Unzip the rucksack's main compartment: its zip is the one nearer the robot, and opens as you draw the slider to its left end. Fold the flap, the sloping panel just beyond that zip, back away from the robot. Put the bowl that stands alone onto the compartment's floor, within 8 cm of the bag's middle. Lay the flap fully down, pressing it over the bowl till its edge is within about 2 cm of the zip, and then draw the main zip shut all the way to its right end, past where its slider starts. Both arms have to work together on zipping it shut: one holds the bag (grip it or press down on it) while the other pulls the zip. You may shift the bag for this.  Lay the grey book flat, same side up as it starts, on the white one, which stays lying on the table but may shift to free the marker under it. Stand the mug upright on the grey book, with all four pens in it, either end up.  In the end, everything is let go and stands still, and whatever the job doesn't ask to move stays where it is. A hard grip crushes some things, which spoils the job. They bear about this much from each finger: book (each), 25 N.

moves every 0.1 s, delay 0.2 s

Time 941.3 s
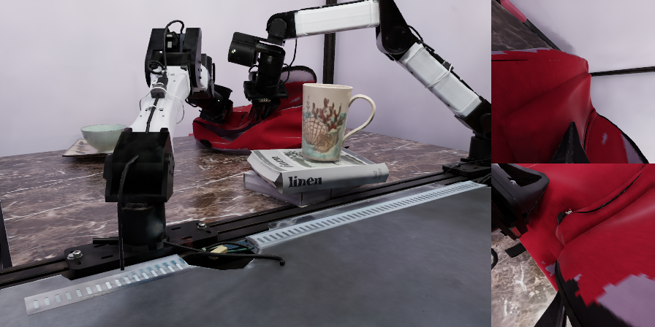C514 R505537532489584553597498524019 L486538569539536585535409523000

R499496500 L500509497497500500500
R499496500 L500509497497500500500
R499497500 L500509497
R500498500 L500509497
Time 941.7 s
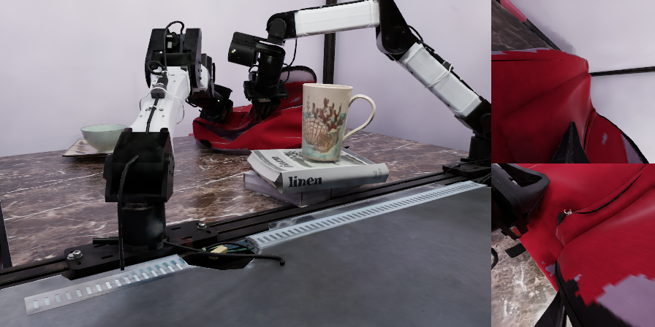C514 R505536532488584554597498524019 L486538569539536585535409523000

L500508498
L500508498
L500507498
L500507498
L500507498
L500507498
L499507498
L500507498
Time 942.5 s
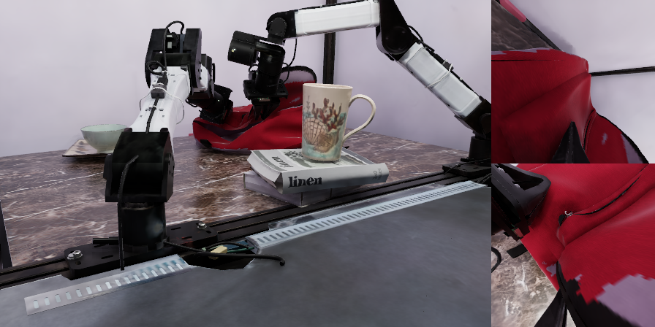C514 R505536532488584554597499524019 L486538569539536585534409523000

L500507498
L500507498
R500498498 L500507498
R501497497 L500507498
R501497497500500501491 L500507498
R501497497500500501491 L500507498
R501497497500500501488 L500507498
R501497497500500500490 L500507498
R501497497500500500493 L500507498
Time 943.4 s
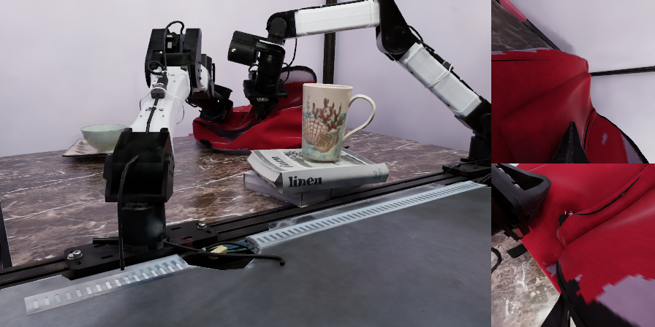C514 R505536532488584554597499524006 L486538569539536585534409523000

R501497497500500500495 L500507498
R501497499499500500495 L500507498
R501497499500500500495 L500507498
R501497499 L500507498
R501497499 L500507498
R501497499 L500507498
R501497499 L500507498
R501497499 L500507498
R501497499 L500506498
R501497499 L500507498
R501497499 L500507498
R501498499 L500507498
R500498499 L500507498
